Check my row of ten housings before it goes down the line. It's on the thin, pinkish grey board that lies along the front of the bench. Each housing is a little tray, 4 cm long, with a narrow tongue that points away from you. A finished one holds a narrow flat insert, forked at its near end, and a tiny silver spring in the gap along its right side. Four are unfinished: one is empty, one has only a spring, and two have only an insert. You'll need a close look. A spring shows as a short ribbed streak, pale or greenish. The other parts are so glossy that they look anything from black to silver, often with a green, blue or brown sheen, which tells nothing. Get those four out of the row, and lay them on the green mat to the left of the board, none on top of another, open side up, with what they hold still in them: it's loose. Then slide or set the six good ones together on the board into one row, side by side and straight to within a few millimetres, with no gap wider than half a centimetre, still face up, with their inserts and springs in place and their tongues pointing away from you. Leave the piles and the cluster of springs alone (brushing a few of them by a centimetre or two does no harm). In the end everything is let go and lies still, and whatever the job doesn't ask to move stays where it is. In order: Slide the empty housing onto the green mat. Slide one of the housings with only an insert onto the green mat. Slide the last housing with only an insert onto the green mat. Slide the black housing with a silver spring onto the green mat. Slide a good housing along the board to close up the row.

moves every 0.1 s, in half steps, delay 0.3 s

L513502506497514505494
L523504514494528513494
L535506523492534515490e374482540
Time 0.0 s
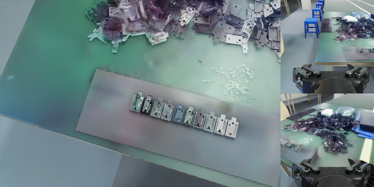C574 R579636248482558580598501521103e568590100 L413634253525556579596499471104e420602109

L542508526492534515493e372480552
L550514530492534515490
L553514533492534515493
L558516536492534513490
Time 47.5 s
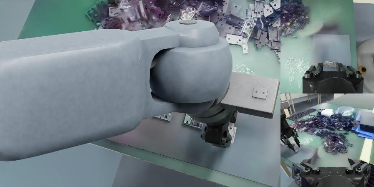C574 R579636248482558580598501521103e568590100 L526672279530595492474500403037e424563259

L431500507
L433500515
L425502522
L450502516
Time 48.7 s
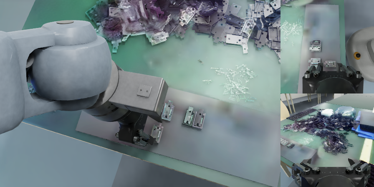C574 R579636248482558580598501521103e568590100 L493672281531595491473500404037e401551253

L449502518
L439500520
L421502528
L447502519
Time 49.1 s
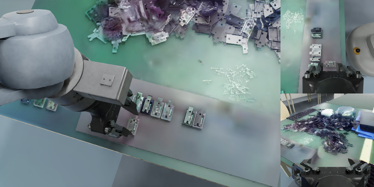C574 R579636248482558580598501521103e568590100 L482671284531595491473500404037e395549250

L449502518e473508481
L437502520e467510477
L426504526
L450502516
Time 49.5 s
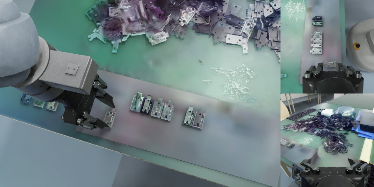C574 R579636248482558580598501521103e568590100 L470671288530595491473500404037e390548247

L457504512
L457506512
L456506514
L464504512
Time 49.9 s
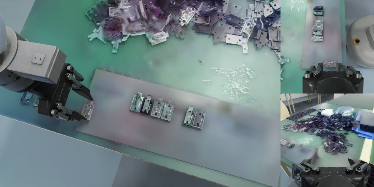C574 R579636248482558580598501521103e568590100 L460671292531595491473500404037e386549244

L471504507
L475504506
L482504504
L486508502e494512494
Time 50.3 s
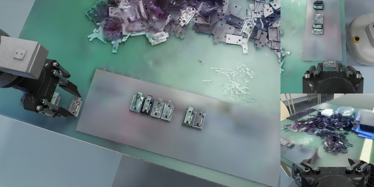C574 R579636248482558580598501521103e568590100 L454672294531595491473500404037e384549243

L488512502e494514496
L490514501
L490512501
L490512501
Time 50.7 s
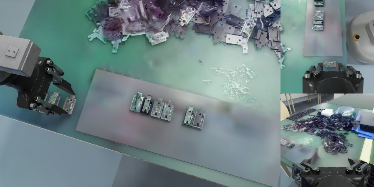C574 R579636248482558580598501521103e568590100 L451673295530595492473500404037e383550242

L494508500500500500518
L496506501500500500518
L496504501500500500514
L498502501
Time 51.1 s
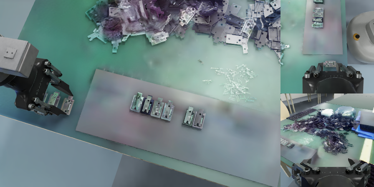C574 R579636248482558580598501521103e568590100 L450675295530595491473500404038e383551242

L499502498
hold
hold
hold
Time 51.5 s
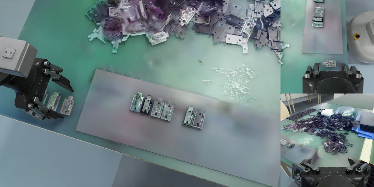C574 R579636248482558580598501521103e568590100 L449675295531595491473500404054e383551242

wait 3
L498490501
L500480500
L520470502500500500494
L544466505500500500494
L566476504500502500480
L577486503500502500483
L571492500499500498488e527518519
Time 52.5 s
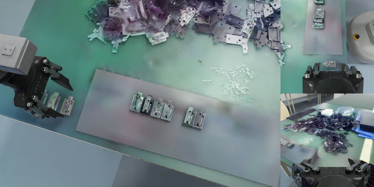C574 R579636248482558580598501521103e568590100 L451672295530595492474500403051e383550242

L563496501501500497484e521522514
L552502498500500500487
L546500500500502500491
L537498503
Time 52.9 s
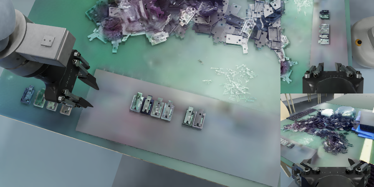C574 R579636248482558580598501521103e568590100 L465669297530595492474500403032e389551246

L526500502
L523500501
L515500501
L509504501
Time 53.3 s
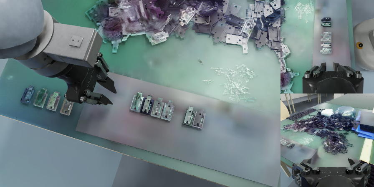C574 R579636248482558580598501521103e568590100 L473669296530595492473500404021e393553249

L509508501
L513508500
L511508501
L511508501
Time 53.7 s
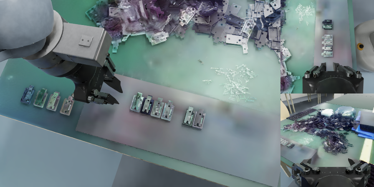C574 R579636248482558580598501521103e568590100 L476669297530595492473500404021e395553250

L508506499
L506502500
Le499510498
Le499510498
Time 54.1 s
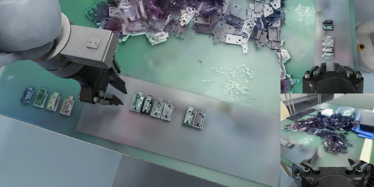C574 R579636248482558580598501521103e568590100 L477671296530595492473500404021e396555250

hold
hold
hold
hold
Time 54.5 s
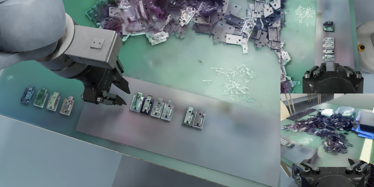C574 R579636248482558580598501521103e568590100 L479671297530595492473501404021e397556250

hold
hold
hold
L502508499
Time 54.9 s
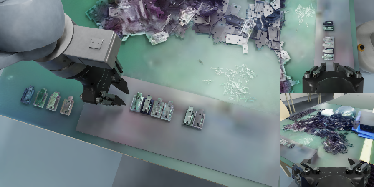C574 R579636248482558580598501521103e568590100 L478671297530595492473500404021e397556250

L502514499
L506518498
L510514499
L515510495
L517506495
L519504494
L521500493
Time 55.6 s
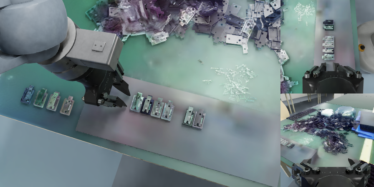C574 R579636248482558580598501521103e568590100 L479674296530595492474500404021e397557251

L523500493
L525500492
L523502493
L521500493
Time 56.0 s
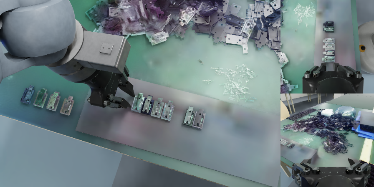C574 R579636248482558580598501521103e568590100 L481674296530595492474500404021e399558251

L517500495
L517500495
L518502492
L518502492
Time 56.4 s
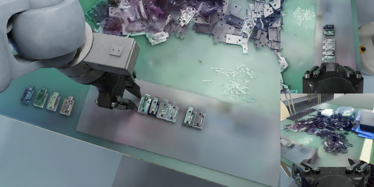C574 R579636248482558580598501521103e568590100 L484674295530595492474500404021e400558252

L513500494
L507500496
L506500498
L506500498
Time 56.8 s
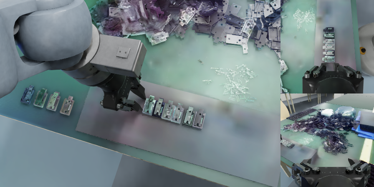C574 R579636248482558580598501521103e568590100 L486674295530595492474500404021e401559252

L506500498
L506500498
hold
hold
hold
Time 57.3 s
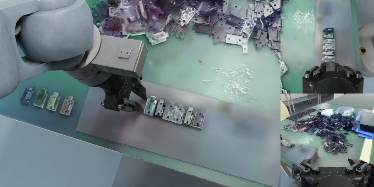C574 R579636248482558580598501521103e568590100 L487674294530595492473500404021e401559252

hold
L496494501
L492488502
L482474502
L472460503
L463442497500500500528
L459432490500500500528
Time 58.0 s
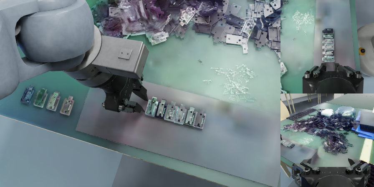C574 R579636248482558580598501521103e568590100 L487673294530595492473500404021e400558252

L461430489500500500540
L465434488500500500529
L476452491500500500527
L484468495500500500515
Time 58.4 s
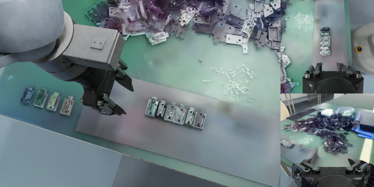C574 R579636248482558580598501521103e568590100 L479662293530595492473500404048e393551249

L491486497500500500508
L492494501
L496498501
L496498501
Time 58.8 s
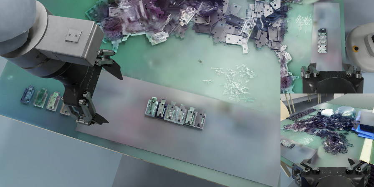C574 R579636248482558580598501521103e568590100 L475654291530595491473500404079e388546246

L497498503
L497498503
L497498503
hold
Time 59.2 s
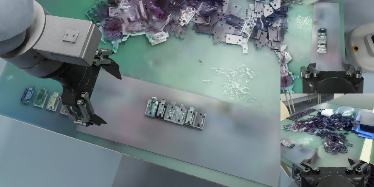C574 R579636248482558580598501521103e568590100 L475654291530595491473500404080e388546245

hold
hold
hold
hold
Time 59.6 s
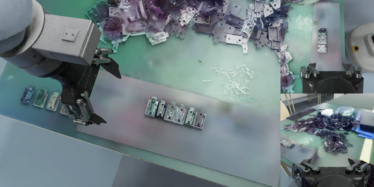C574 R579636248482558580598501521103e568590100 L475654291530595492474500404080e388546245

hold
hold
hold
hold
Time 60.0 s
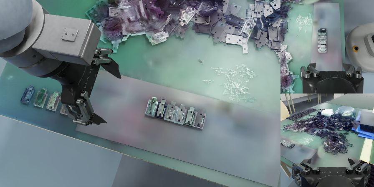C574 R579636248482558580598501521103e568590100 L475653291530595492473500404080e388546245

done
